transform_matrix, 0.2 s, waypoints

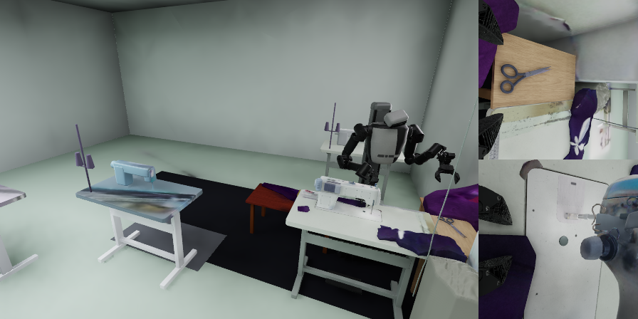R 354 -232 14, 46 -34 -82, -36 -92 17, 45. L 381 334 228, 78 -24 -58, -29 -96 0, 92. Camera 2268 -1111 1077, -94 -7 -34, -8 100 0
right matrix: 0.813 -0.358 0.460 0.354 -0.214 -0.917 -0.335 -0.232 0.542 0.174 -0.822 0.014; gripper: 0.045
left matrix: 0.550 -0.292 0.782 0.381 -0.172 -0.956 -0.236 0.334 0.817 -0.005 -0.577 0.228; gripper: 0.092

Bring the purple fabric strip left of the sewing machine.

right matrix: 0.814 -0.356 0.459 0.354 -0.213 -0.918 -0.334 -0.232 0.540 0.174 -0.824 0.014; gripper: 0.044
